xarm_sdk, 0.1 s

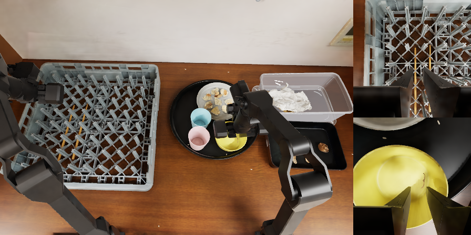R 353 -183 48, -3 -4 -100, 6 -100 3, 21. L 434 477 200, 38 0 -92, -3 -100 -1, 13. Camera 56 40 805, 44 0 -90, 0 -100 -1
right.set_servo_cartesian([353.1, -182.9, 47.6, 178.0, 1.6, 3.5])
right.set_gripper_position(212)
left.set_servo_cartesian([433.9, 476.9, 200.1, -179.1, -22.5, -2.3])
left.set_gripper_position(131)

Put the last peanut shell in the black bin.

right.set_servo_cartesian([355.2, -182.7, 48.3, 178.0, 1.2, 3.5])
right.set_gripper_position(194)
left.set_servo_cartesian([433.9, 477.1, 200.1, -179.1, -22.4, -2.4])
left.set_gripper_position(133)
